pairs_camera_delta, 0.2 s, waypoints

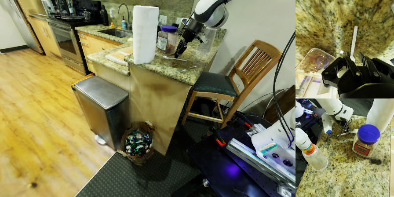R 193 -292 802, -42 65 63, -11 65 -75, 37. Camera 319, 6 -76 -65

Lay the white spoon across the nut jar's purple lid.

position x=-6 y=+8 z=+13 rotation rx=-0.8 ry=+0.5 rz=+0.9 grip=+1
